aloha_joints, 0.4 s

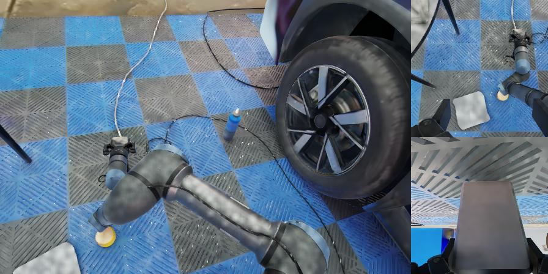R joints -52 -186 -60 34 49 -159, 828 22 97, 91 -13 -40, 13 99 -1, 73. L joints -46 -54 -111 -85 71 40, 374 288 753, 45 -2 -89, 0 -100 3, 88. Camera 68 -6 1110, 54 -30 -78, -31 -94 15
[-0.802, -0.946, -1.942, -1.483, 1.234, 0.691, 1.00, -0.911, -3.240, -1.049, 0.589, 0.852, -2.777, 0.84]

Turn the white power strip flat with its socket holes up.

[-0.802, -0.946, -1.942, -1.483, 1.234, 0.691, 1.00, -0.900, -3.223, -1.101, 0.563, 0.868, -2.729, 0.37]
